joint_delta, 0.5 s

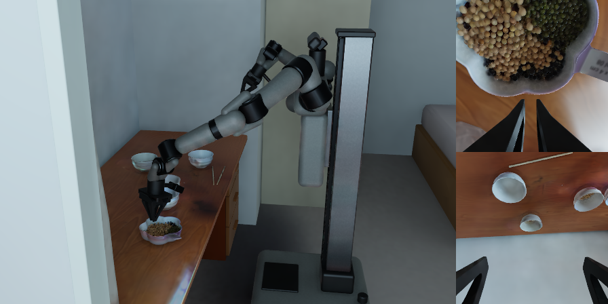R joints 51 82 116 -136 28 -66 -91, 272 -240 370, 55 7 -83, -1 100 8, 89. L joints -60 44 -67 -49 -33 -32 -51, 502 392 89, 9 11 -99, -81 59 -1, 10. Camera 70 1790 845, 12 -93 -34, -99 -13 0

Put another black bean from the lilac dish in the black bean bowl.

L538464535553446480534501
